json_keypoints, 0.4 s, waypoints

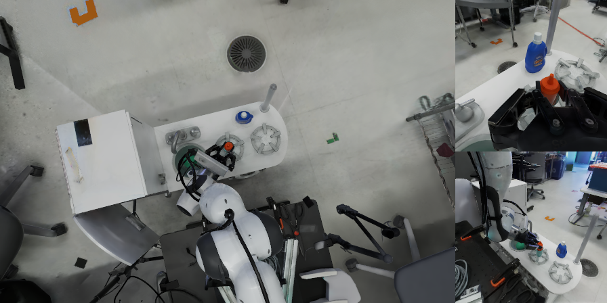R 613 5 105, 62 -60 -50, -67 -74 7, 35. Camera 497 21 1503, 7 -1 -100, -19 -98 -1
{"arm": {"points": [539.3, 77.2, 165.1, 631.8, 25.1, 102.8, 595.2, -15.5, 106.4]}}

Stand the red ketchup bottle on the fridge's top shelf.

{"arm": {"points": [512.8, 93.8, 261.8, 597.4, 37.5, 197.3, 585.4, 21.6, 198.5]}}
